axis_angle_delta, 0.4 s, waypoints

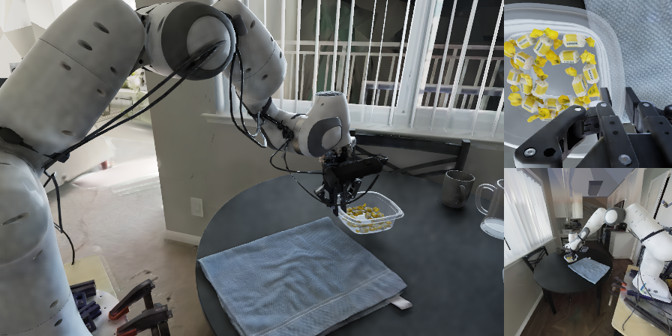R 738 40 90, 19 -7 -98, -91 35 -20, 17. Camera 62 -502 602, 51 75 -42, 82 -57 0

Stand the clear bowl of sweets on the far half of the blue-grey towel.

position: -9.7 -1.8 1.0; rotation: 0.30 0.87 0.40 0.8; gripper: 0.0
